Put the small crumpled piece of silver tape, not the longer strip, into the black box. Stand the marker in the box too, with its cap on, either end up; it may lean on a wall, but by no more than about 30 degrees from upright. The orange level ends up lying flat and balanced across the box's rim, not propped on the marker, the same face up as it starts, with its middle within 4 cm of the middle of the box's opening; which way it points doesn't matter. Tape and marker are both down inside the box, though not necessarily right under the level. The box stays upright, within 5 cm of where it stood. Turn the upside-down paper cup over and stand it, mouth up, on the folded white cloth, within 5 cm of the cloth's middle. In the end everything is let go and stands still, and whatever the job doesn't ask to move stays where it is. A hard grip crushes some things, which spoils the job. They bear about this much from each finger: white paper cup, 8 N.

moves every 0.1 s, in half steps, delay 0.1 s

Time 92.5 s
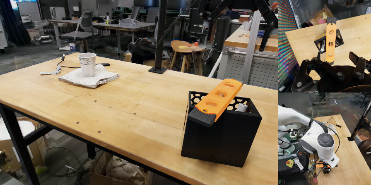C526 R545521338499600501422499563087e436435292

hold
hold
hold
hold
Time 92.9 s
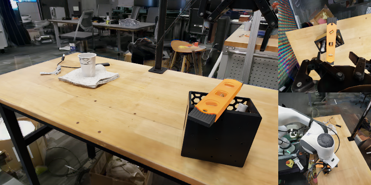C526 R545521337500600501422499563087e436435291

hold
hold
hold
hold
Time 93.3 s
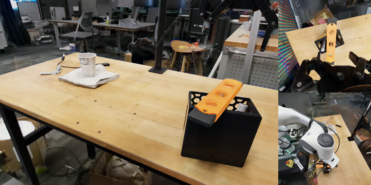C526 R546521337500600501422499563087e436435291

hold
hold
hold
hold
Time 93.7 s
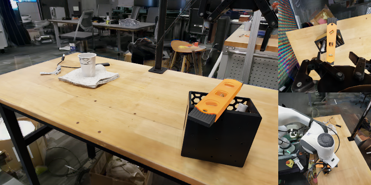C526 R545521337500600501422499563087e436435292

done
